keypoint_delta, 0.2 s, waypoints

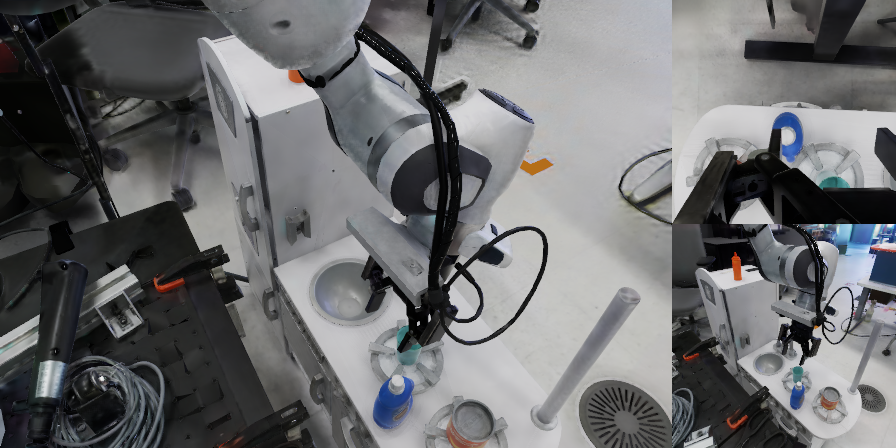R 73 635 375, -31 92 -23, -54 2 84, 72. Camera 868, 0 74 67, 100 0 0

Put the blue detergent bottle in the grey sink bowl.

R516551481501501498493497504
